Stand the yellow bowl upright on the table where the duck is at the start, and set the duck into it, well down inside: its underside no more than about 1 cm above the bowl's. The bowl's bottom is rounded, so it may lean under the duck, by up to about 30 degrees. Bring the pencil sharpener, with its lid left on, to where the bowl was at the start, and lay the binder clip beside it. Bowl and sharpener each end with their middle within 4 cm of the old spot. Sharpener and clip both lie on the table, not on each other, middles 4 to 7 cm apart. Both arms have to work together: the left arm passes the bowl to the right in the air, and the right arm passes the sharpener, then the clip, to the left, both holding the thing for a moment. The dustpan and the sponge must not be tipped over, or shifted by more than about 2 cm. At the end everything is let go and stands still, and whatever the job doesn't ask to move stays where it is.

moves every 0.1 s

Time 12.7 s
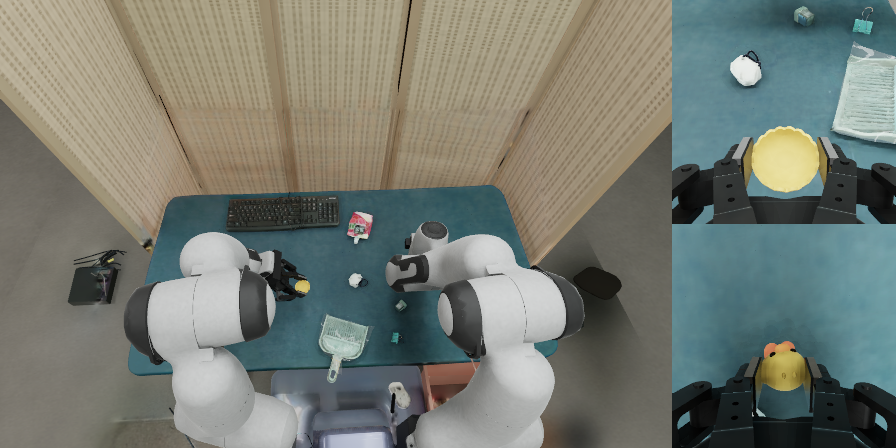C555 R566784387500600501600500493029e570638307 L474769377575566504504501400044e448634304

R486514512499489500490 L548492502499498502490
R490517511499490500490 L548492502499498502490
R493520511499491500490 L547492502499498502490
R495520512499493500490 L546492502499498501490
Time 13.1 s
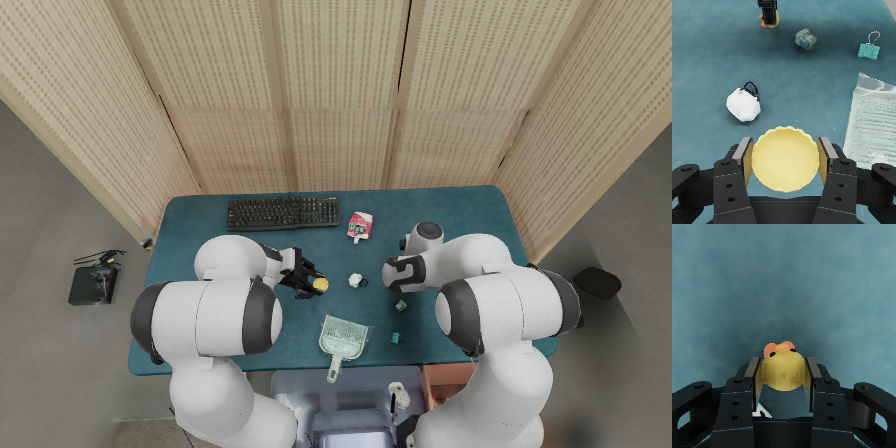C555 R563785387501600500600499501029e569638309 L491766378575566504504501400044e451633302

R495518512500494500490 L543493502499498501490
R496517513500495501490 L537494502499498501490
R496515513501496501490 L531495503499498502490
R497513513501497501490 L524496505499497502490
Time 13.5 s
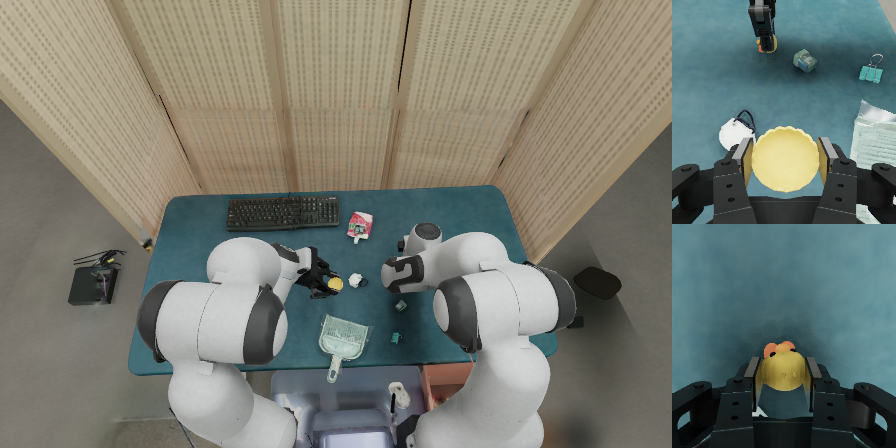C555 R563787387501600499600499503029e569639310 L501765377575566503504501400044e454632300

R497513513501497501490 L520496506499497502490
R497512513501497501490 L518497507
R497512513501497501490 L517497507
R497512513501497501490 L516497508
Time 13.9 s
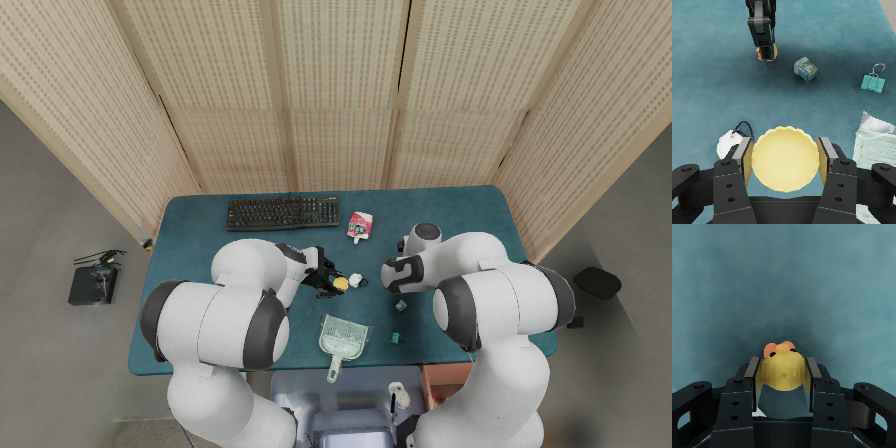C555 R563787387501600499600499504029e568640311 L505764377575567504504501400044e454632299

R497512513 L516497508
R497512511 L515498508
R498510508 L515498507
R499506504 L513499507
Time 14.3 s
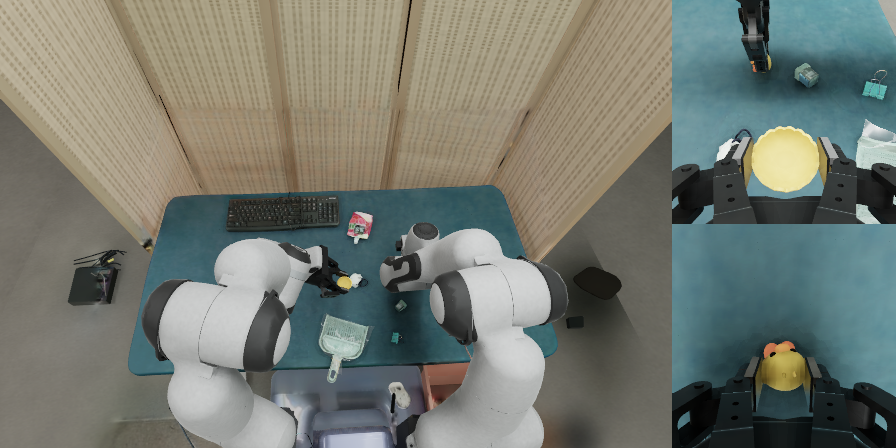C555 R562791390501600499600499507028e568642314 L508763378575567504504501400044e455632299

R499501501 L511499507
R499498500 L508499507
R499498500 L507500507
R499498500 L506500507
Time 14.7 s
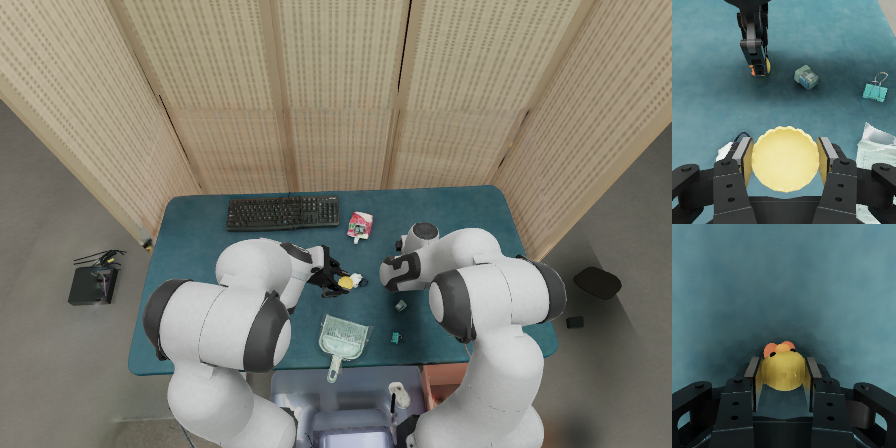C555 R562791390500600499600500507028e568642315 L509763378574567504505501400044e455632299

R499498500 L506500507
R499498500 L506500506
R499498500 L505501504
R499498500 L503502503
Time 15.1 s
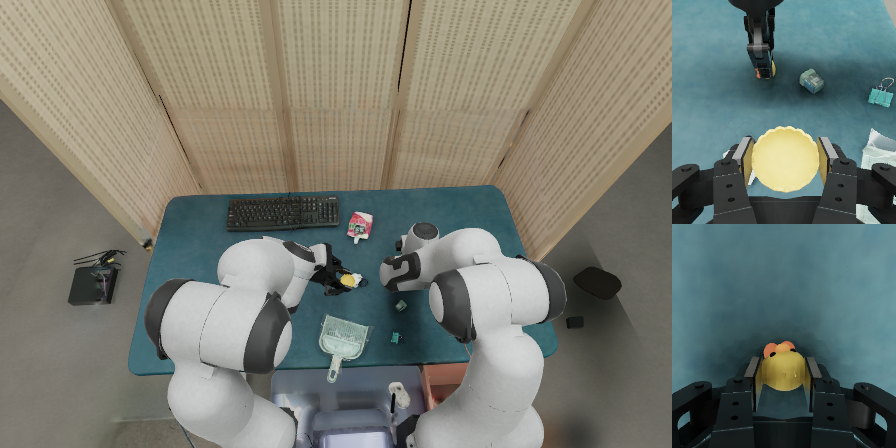C555 R562791390500600499600500507028e568642315 L511762379574567505506500400044e456632299

R499498500 L500503501
R499498500 L499504501
R499498500 L499504501
R499498500 L499504501
R499498500 L499503501
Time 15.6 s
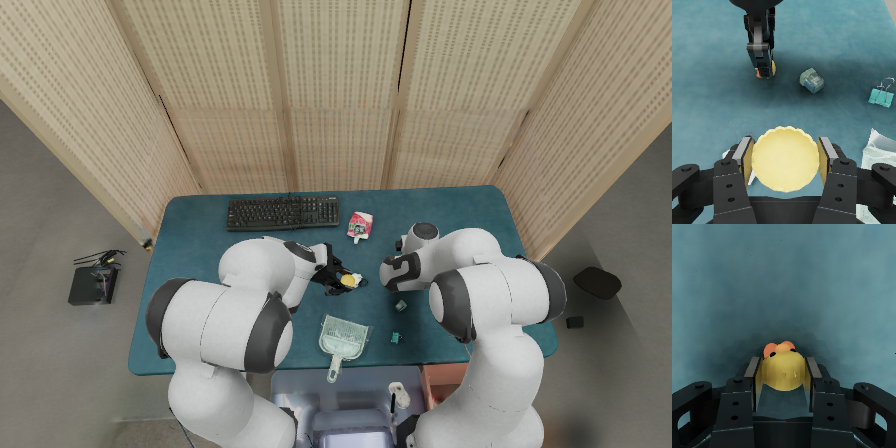C555 R562791390500600499600500507028e568642315 L511763379574567505506500400044e456632299

R499498500 L499502501
R499498500
R499498500
R499498500
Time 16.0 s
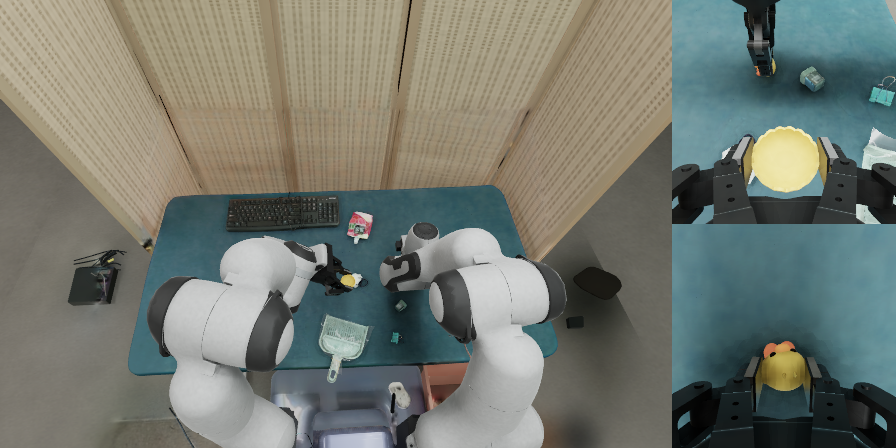C555 R562791390500600499600500507028e568642315 L511763379574568504506500400044e456633300

R499498500
R499498500
R499498500501501500520
R499498500501501500520
R499498500501501500520
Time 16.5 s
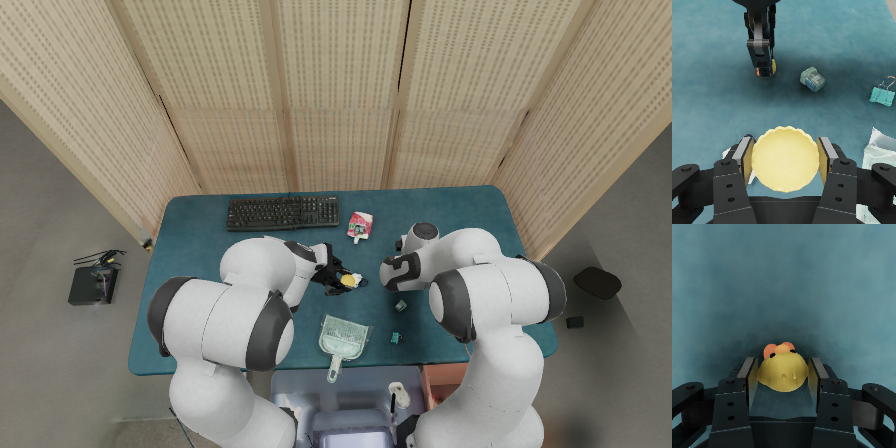C555 R562791390500600500600500507042e568642315 L511763379574568505507500400044e456633300

R499498499501501500512
R499498498
R499498498
R499498498
R499498498
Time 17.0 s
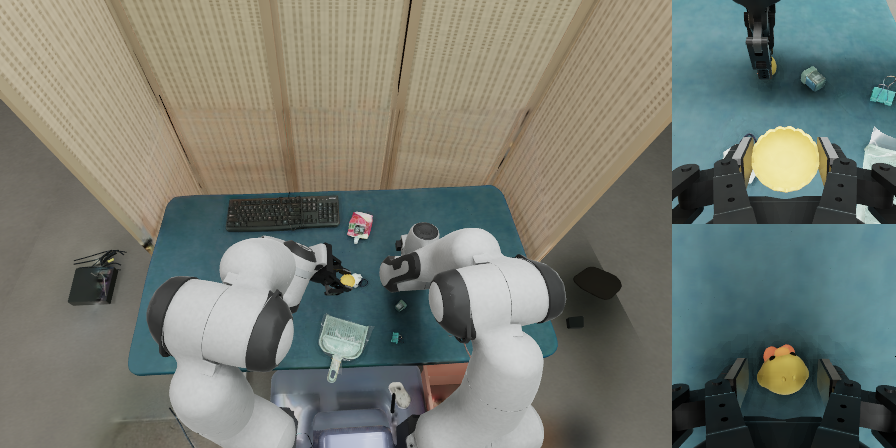C555 R562791390500600500600500506048e568642315 L511763380574568505506500400044e456633300

R499498498
R499498498
R499498498
R500486498
R500474498
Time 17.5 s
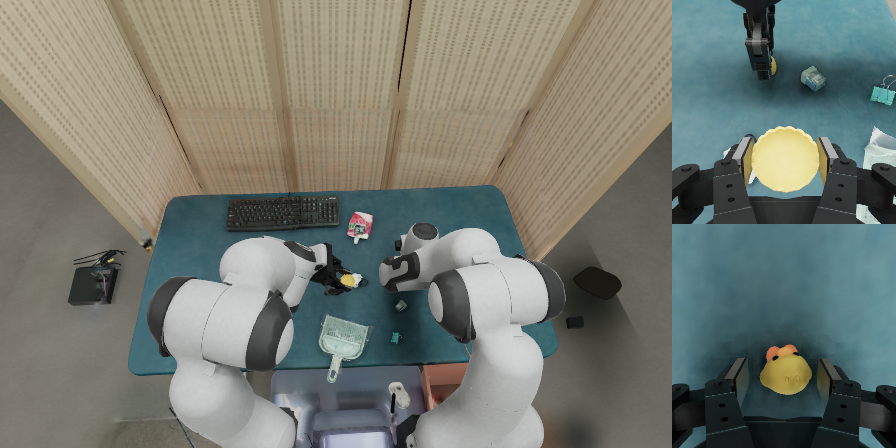C555 R562791391500600500600500506048e568642314 L510763380574568505506500400044e456633300

R495454496500501504500
R490436493499501508500
R477427487498499511500
R468425482499498513500
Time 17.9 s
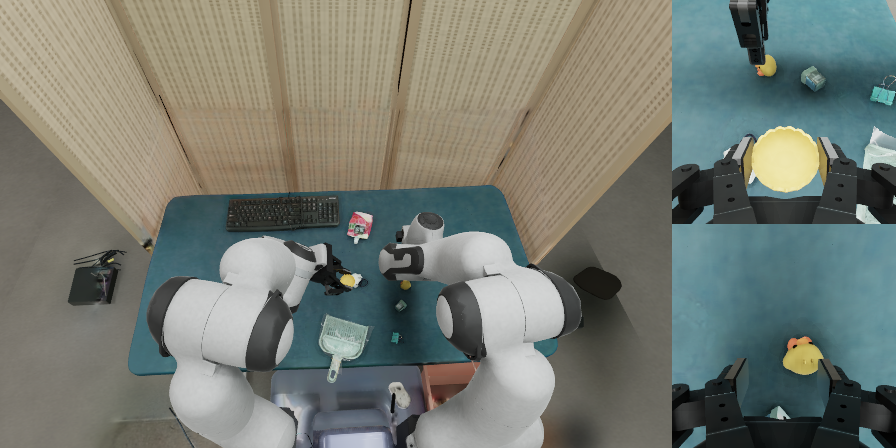C555 R557777391493600500600507503048e569637305 L510763380574567505506500400044e456633300

R460432478499497513500
R455441474499497513500
R456455474499497512500
R458465475499497510500
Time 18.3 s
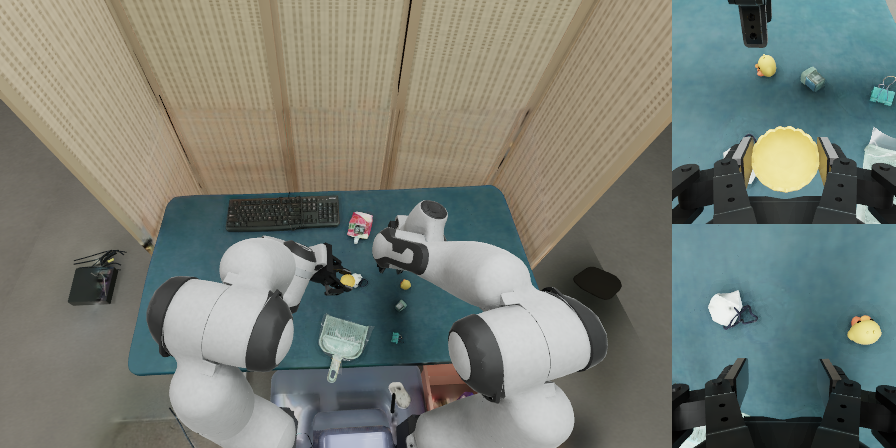C555 R542760387479598500598521503048e570632292 L511763379574567505506500400044e456633300

R462472478499497509500
R463479481499497508500
R466484484499497508500
R470487486499497507500
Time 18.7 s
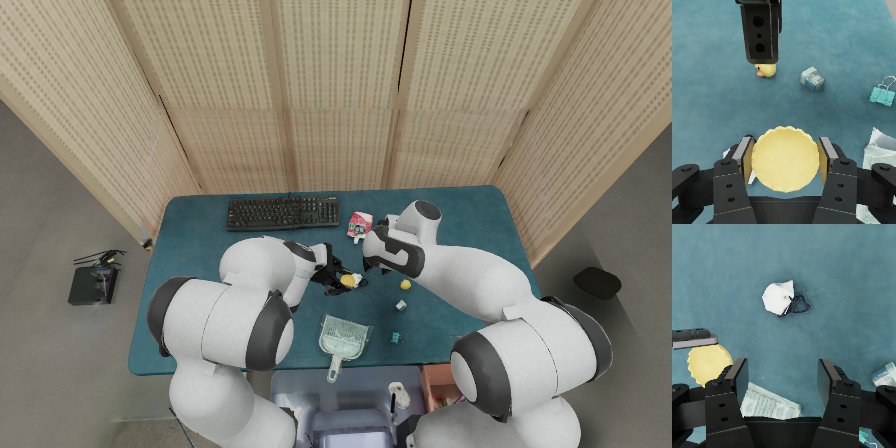C555 R530754384470595500595530503048e569630287 L511763379574567505506500400044e456633300

R475490487499496506500
R482491488499496504500
R485492490499497503500
R487492492499497503500
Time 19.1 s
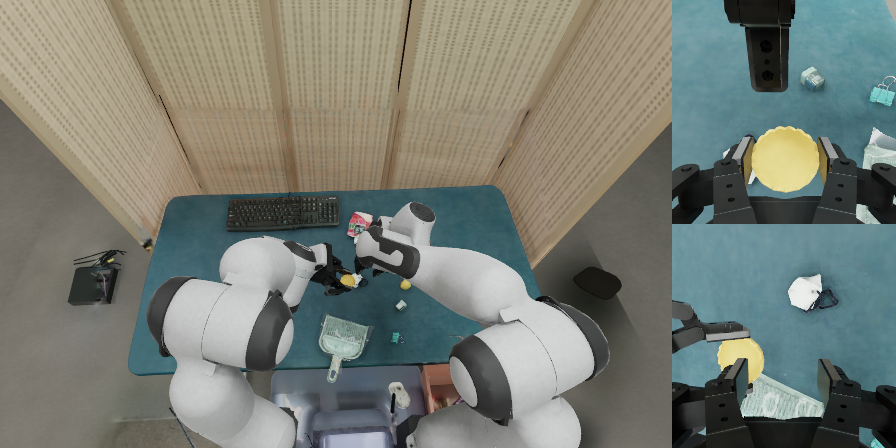C555 R524754382467594499594533503048e568630287 L511763379574567505506500400044e456633300

R488493493500497503500
R489493494500497503500
R490494495500497503500
R490494495500497503500
